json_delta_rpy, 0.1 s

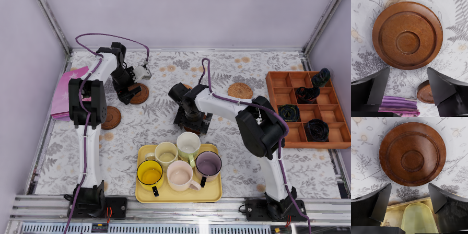R 304 -23 26, 25 -8 -97, -33 -95 0, 78. L 474 262 23, 8 -24 -97, -93 -37 2, 78. Camera -187 14 954, 51 3 -86, 2 -100 -2

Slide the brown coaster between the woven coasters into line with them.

{"right": {"position": {"x": 4.5, "y": -3.1, "z": 0.3}, "rotation": {"roll": 0.0, "pitch": 0.0, "yaw": 0.1}}, "left": {"position": {"x": 0.0, "y": 1.2, "z": 0.3}}}
